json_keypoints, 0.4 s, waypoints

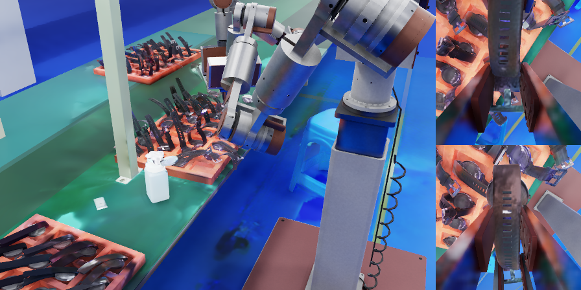R 436 -54 173, -11 9 -99, -88 -48 5, 19. L 401 2 171, 16 -22 -96, -83 -55 -1, 21. Camera -66 1113 701, 36 -79 -49, -91 -42 0
{"right": {"points": [448.4, -65.1, 292.1, 453.0, -44.4, 172.4, 418.5, -63.2, 174.2]}, "left": {"points": [382.1, 27.9, 286.9, 384.0, -9.8, 171.2, 417.8, 12.8, 171.6]}}

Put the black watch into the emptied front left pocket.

{"right": {"points": [448.5, -65.5, 292.1, 463.6, -38.7, 171.9, 408.1, -69.8, 174.8]}, "left": {"points": [382.4, 28.0, 287.2, 388.9, -6.6, 171.5, 413.9, 10.0, 171.8]}}
